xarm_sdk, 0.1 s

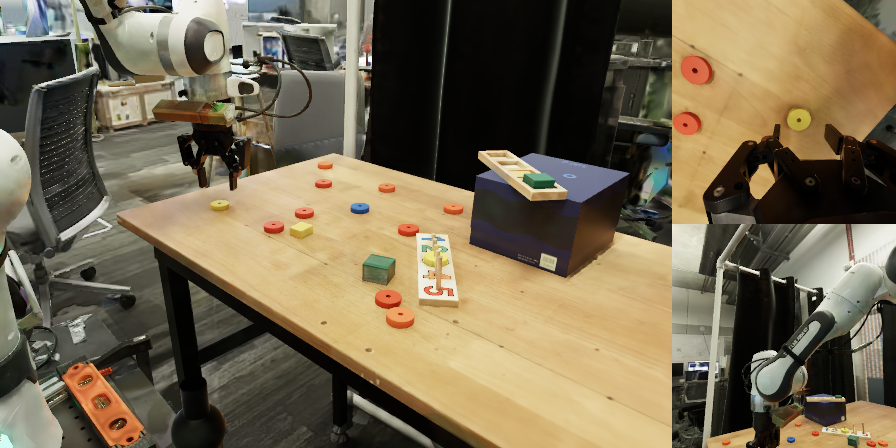R 464 339 49, 0 0 -100, -59 81 0, 57. Camera 12 -583 397, 58 71 -40, 78 -63 0
arm.set_servo_cartesian([463.7, 338.7, 48.7, -179.9, 0.2, -144.2])
arm.set_gripper_position(591)

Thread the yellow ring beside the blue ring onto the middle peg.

arm.set_servo_cartesian([463.6, 337.3, 48.8, -179.7, -0.3, -144.2])
arm.set_gripper_position(589)
